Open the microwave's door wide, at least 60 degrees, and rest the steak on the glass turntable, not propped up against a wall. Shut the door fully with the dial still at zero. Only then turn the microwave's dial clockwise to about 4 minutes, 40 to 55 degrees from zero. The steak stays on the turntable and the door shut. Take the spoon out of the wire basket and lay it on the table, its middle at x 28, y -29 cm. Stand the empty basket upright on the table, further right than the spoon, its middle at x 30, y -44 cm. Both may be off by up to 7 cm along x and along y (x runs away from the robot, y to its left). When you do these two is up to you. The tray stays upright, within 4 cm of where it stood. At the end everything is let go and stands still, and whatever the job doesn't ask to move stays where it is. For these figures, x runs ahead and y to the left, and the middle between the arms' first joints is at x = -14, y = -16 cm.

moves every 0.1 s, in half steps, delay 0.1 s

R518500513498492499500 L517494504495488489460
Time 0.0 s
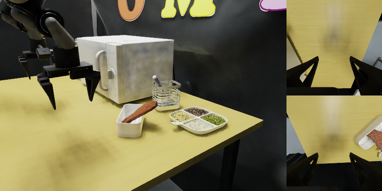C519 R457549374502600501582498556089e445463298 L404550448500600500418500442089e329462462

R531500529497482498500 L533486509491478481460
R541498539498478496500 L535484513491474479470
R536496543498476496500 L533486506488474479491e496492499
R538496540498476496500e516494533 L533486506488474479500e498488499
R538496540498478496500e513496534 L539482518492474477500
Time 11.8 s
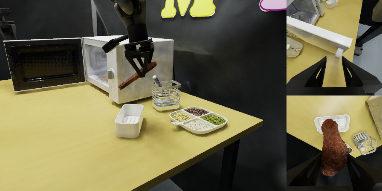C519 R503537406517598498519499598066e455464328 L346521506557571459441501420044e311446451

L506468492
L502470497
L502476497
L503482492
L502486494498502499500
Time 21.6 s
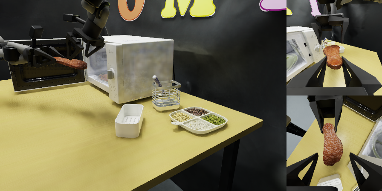C519 R445528436448583518540505591089e455469339 L427531439593509466465500406042e323468461

R559500473498534489500 L488520531500488503490
R558506470495534489500 L486516530499488502490
R556504474497534488500 L486516534499486502490
R553502474497534488500 L486516534500488500490
R552504476497534488500 L487518535500488500490
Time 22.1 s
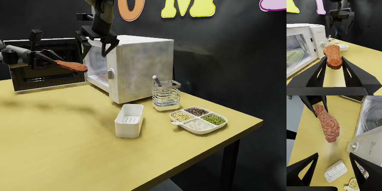C519 R461528430466589531568500573089e455464330 L424536446596510474474500403042e323470461

R554506477498534489500 L487518535500486503490
R551506480498534489500 L488516533499486502490
R552508483495536489500 L488514533499486502490
R547508489497534490460 L489518536499486502490
R548506495498534489460 L491516533500488500490
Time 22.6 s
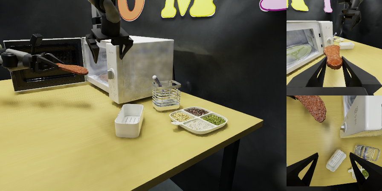C519 R475530425487593536587493548075e455463328 L421540454598512484484500401042e323471461

R550506499498534489471 L494518535502486501490
R548510502498534489491 L497516532499486502490
R541514507500532490500 L498516530499488502490
R540514509499532492500 L498516533500486500490
R540516514499534492500 L501518533500486500490
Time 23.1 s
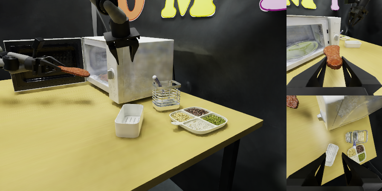C519 R489532424510593534597483519044e455466333 L420545462599513495495501400042e324474461

R539516518499534492500 L502518531497488500490
R536520521499532492500 L501516533499488502490
R536520521497532490500 L501516533500486500490
R514514515498518496500 L500512520500490500490
R508514516500516497500 L501510516499492502490
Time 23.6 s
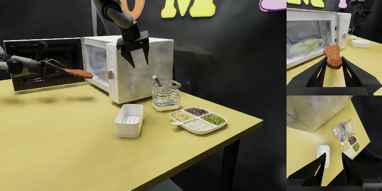C519 R500534427527592528596474493044e456474342 L421548469599514504503501400042e325477462

R522510514499520494500 L502510518499492502490
R522514514501520496500 L501510523500492500490
R507510510500510497500 L498508513
R510508507500510497500 L497508510499494502490
R515506506499512494500 L499508512499494502490
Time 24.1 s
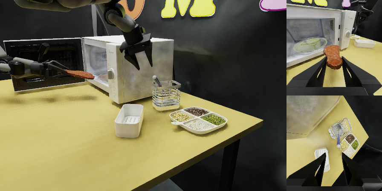C519 R505536430535591522593469479044e455479349 L421550472599514508508501400042e326479462

R514506505500510497500e495496521 L501506513
R508508506500508497500e494490518 L499506512500496500490
R510500507500508497500 L499506509500496500490
R503498512501506498500 L499506509
R503500512501504498500 L500506510499496502490
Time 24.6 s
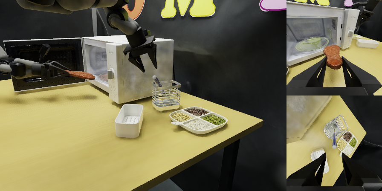C519 R508538430540590518590466472044e454480353 L422551474598514510510501401042e326480462

R507500507501506498500 L500504510
R506502502 L499502504
L499502504e493506500
hold
L495502497
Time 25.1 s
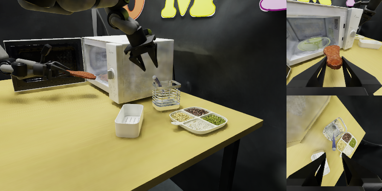C519 R509538431540590518589466470044e453480356 L422551477598513513513501401042e326481462

L496504492
hold
L502496501
L500496503
hold
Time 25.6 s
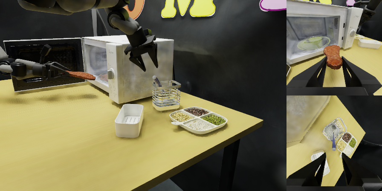C519 R509538431541590518589466469044e453480356 L422552476598514513513500401042e326481462

hold
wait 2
R503510502500500500491 L523500519500494497490
R508520506500500500491 L546498538501490496490
R505522506500500500495 L545498537501490496490
R500522510 L544500539500490497490
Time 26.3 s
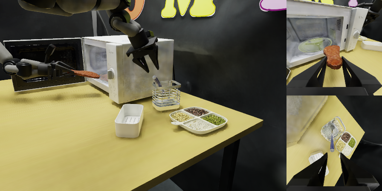C519 R511540431542589516588464468035e452480357 L428551480598512516516500401042e328484462

R503524512 L548502547500488497490
R501522508 L544496541501490496490
R501524508 L546498535501492496490
R502528511500500503500e490494520 L551504546501490498490
R499522509 L542500537500492497490
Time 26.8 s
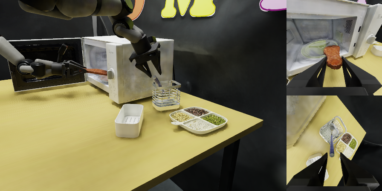C519 R514546432542589516588465467035e451481361 L439552492596510525525501403042e335490462

R497516510 L543502529500494497490
R503512517 L545508537500492500490
R503514512 L552506544500492500490
R501510508 L555506540498494499490
R500508510 L549510535498494499490
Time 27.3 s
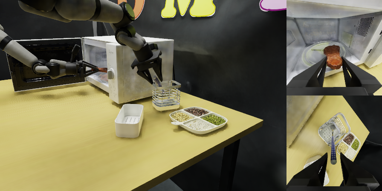C519 R515551433542590515588465468035e449481365 L450553501595510530531501405042e343497461

R500508510 L543512526
R500508507 L535516520498496503490
R501508508 L532516520498496506490
R500504507 L527516514498496506490
R495502507 L522512514497496508490e519512494
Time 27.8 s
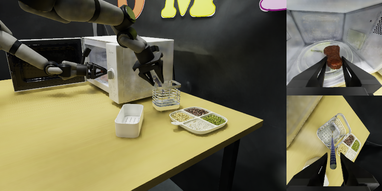C519 R516553434542589515588464468035e448481367 L458557507593513534534500406042e351502460

R495498507 L513506507
R495500507 L503502502
R497500505502498501465 L502502497500500500519
R495498507502498501465 L502502497500500500519
R497500505502498501480 L501502498500500500517
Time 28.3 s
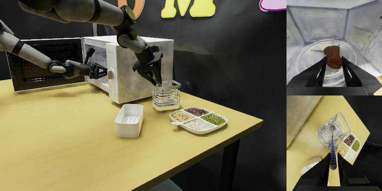C519 R516552434542589516588465468013e448481367 L460558509592517535536500407057e353503459

R500500500502500501488 L500502497
R500500500502500501488 L501502498
R496500502502500501488
R496502502
R496490495 L479490488500502500500
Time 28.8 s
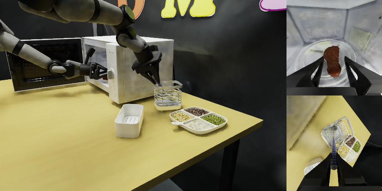C519 R515552435541590517588466468013e448481366 L460558508592516535535499406059e352502459

R495478489 L460482476500504500500
R498472486 L440478477500504503500
R500474486 L433476484501504506500
R502476487 L438480483501506506500
R502472487 L442472485500506507500
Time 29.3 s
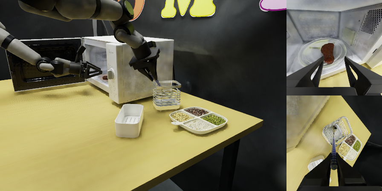C519 R512548434539590519589468468013e450481362 L448554499594519527528500404059e341493462

R499470487 L441470480499506509500
R501468488 L440472477499506512500
R501466488 L440470481500506514500
R501462488 L440464481498508516500
R504458488 L440460484499508519500
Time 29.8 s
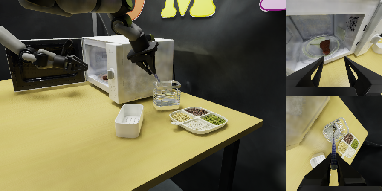C519 R511542433539590518589468468013e452479359 L436548491594527520521500402059e330479463

R504458488 L445452488499510519460
R503460490 L449444493498510516460
R503460490e504472491 L450440498500510514460
R503458490e504468491 L450440498500510514477
R504454488 L451440499500510514500
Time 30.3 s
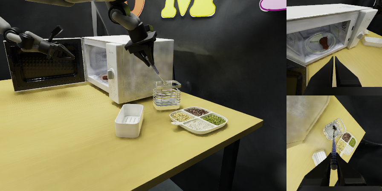C519 R509533431539590518589468468013e453475356 L422535487590543509510501401000e319458458

R504462488 L457440501501510513500
R503476492 L472460505500506507500
R503478492 L477470501498504506500
R501478491 L476476495497506508500
R503476492e498474496 L478468499500506507500
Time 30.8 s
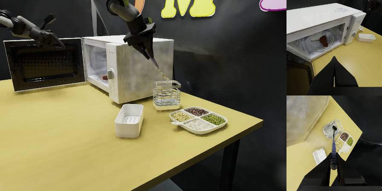C519 R508528430539590518589467468013e453471354 L415526487587549503504501400000e313448452

R506476495e498470499 L482472502501502506500
R509478494 L487478498499502504500
R507484493 L491482499
R504492491 L492486501499502502500
R505490493 L494486498
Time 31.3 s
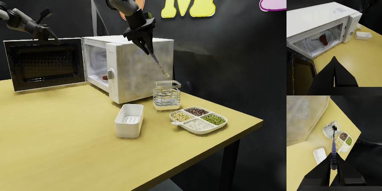C519 R508524430540590518589467468013e453467354 L410521486585553501501501400000e309443448

R503488495e496480502 L493486500500502503500
R503488495e496476502 L496486499
R509486494 L494484501500502503500
R509488494 L496488499
R505494493 L500492500
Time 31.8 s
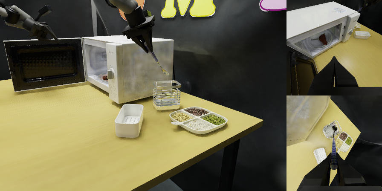C519 R508523430540590518589467468013e453465354 L409519486584555500500501400000e308442446

R505496493 L501496498
R506496495 L501496498
R506496495 L501496498
R503496495 L501496498
R503498495 L502496501
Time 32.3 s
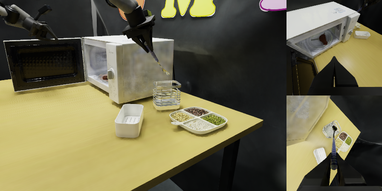C519 R508522429540590518589467468013e453465353 L409519486584555500499501400000e308441446

R502500497
hold
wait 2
R486504482509496501490 L476484513500508503500
R471510465518490503490 L454468523501516508500
R471522445520492507490 L440458543505514511500
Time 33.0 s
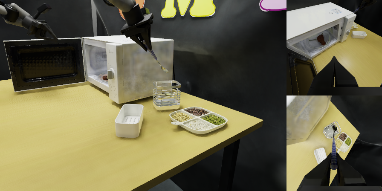C519 R505521429540588524590468470013e454465348 L407517486583556494494499400000e307440445

R492524450509500504490 L462476529504506505500
R490520456510498503490 L462484522504508505500
R471514465519490504490 L448482524501514508500
R461518452521490505490 L434474541503514510500
R487520456509498504490 L459482530504506505500
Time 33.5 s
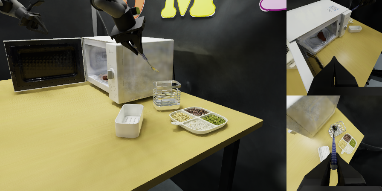C519 R498524418536583542592475471013e455467325 L393509494577562485482499402000e305436440

R482522460510496507490 L462494522504506505500
R466514466520490507490 L449500527503512507500
R463518449521488505490 L433498543503512507500
R485522455509496504490 L456502527502504504500
R485518460509496504490 L459506523502506504500
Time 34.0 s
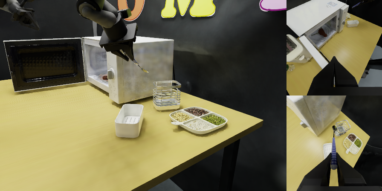C519 R493527409530579553595482474013e451466309 L382506501574565482476500403000e304435439

R468512465519490504490 L449504527501510506500
R462518450519488504490 L431508542501508508500
R484524457508496503490 L459506523502506504500
R481524462510494503490 L466524517500506503500
R464524467522488504490 L459538520499512504500
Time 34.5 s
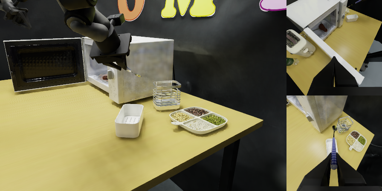C519 R486529401525569568597487478013e444462296 L370507507571567477468501405000e306437442

R460540449517488507490 L446546528500508507500
R470556449513492507490 L473562510499506504500
R468556465517490504490 L495574497
R464566467517488504490 L501588491
R477548474508494503490 L498558496
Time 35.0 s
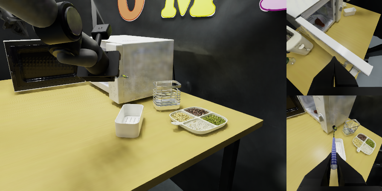C519 R479539393516558580599494484013e440462290 L364519510568569474464500407000e309441447

R484550481505496503490 L506532485
R483554493509492501490 L515522472503496500500
R480576486508492503490 L522528459500496497500
R470580493509492504490 L528518451499494494500
R469576495511492505490 L535508444497492493500
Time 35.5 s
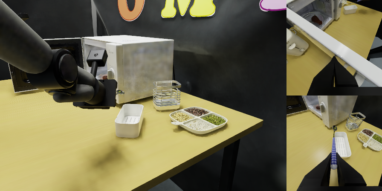C519 R476555387513552584599496487013e440471290 L368527502570567475467500406000e309442447

R470576493511490505490 L536500442499490492500
R472574495509490504490 L540500448499488492500
R474570496509492501490 L543500447499488492500
R477566498512492501490 L547500448500488490500
R482542502506494502490 L528500468499492494500
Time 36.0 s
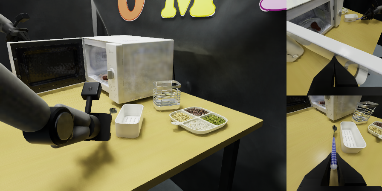C519 R471573384508545589600499491013e441484292 L380527488577561481476500403000e306439442

R487524505 L531502473499492494500
R493510510 L545502468500488493500
R496514509 L559502451497490490500
R498510503 L537502470499494494500
R493504503 L540502475500494493500
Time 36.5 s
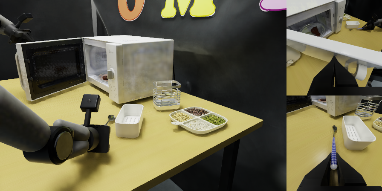C519 R470578384508545589600500491013e441490293 L390527480582556485482500402000e305439441

R494500505 L553504474499488492500
R494500505 L570504461497490490500
R495500504 L545502471497494493500
R495500504503496500522 L547502479499494492500
R498500503503498500522 L557504486499488492500
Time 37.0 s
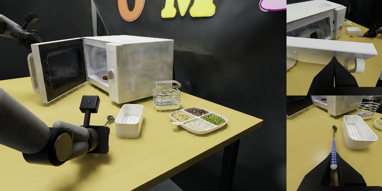C519 R470578384507545589600500492014e441490293 L400527475586551491489501401000e307441444

R499502502500498500518 L575502475498490489500
L550500479499494492500
L549502486499494494500
L561504494500488493500
L578502487498490489500
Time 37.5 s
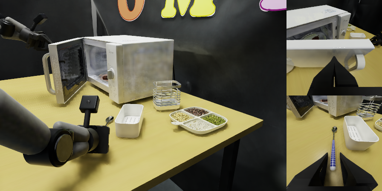C519 R469578385506544590600500493033e441490293 L414527472589545499498501400000e311447450

L549502486497494493500
R500470493493494493500 L546502494500494493500
R500442486486486482500 L556504508501488491500
R507436483487488481500 L559504500499490492500
R523456489484490478507 L555506505499490492500
